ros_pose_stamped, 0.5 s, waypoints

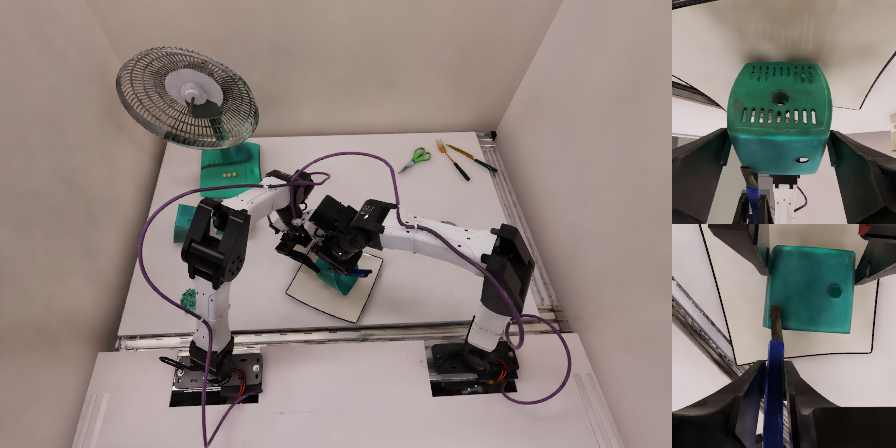R 196 11 149, 21 32 -93, 85 -53 1, 13. L 264 50 84, -27 -34 -90, 79 -61 -1, 77. Camera -210 42 964, 55 -3 -84, -5 -100 0
right_pose: {position: {x: 0.1962, y: 0.0105, z: 0.1493}, orientation: {x: -0.857, y: -0.477, z: -0.170, w: 0.090}}
right_gripper: {position: 0.0128}
left_pose: {position: {x: 0.2636, y: 0.0496, z: 0.0836}, orientation: {x: 0.874, y: 0.432, z: -0.200, w: 0.096}}
left_gripper: {position: 0.0775}

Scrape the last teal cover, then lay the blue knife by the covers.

right_pose: {position: {x: 0.1912, y: 0.0107, z: 0.1491}, orientation: {x: -0.853, y: -0.486, z: -0.167, w: 0.088}}
right_gripper: {position: 0.0000}
left_pose: {position: {x: 0.2637, y: 0.0496, z: 0.0836}, orientation: {x: 0.874, y: 0.432, z: -0.200, w: 0.096}}
left_gripper: {position: 0.0547}
